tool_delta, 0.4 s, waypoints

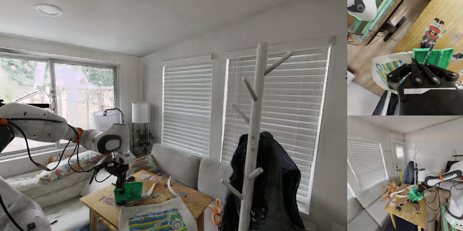R -247 508 852, 2 100 -1, -7 1 100, 3. Camera 622, 0 13 99, 100 -3 0

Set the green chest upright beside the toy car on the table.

R622585506499502503497
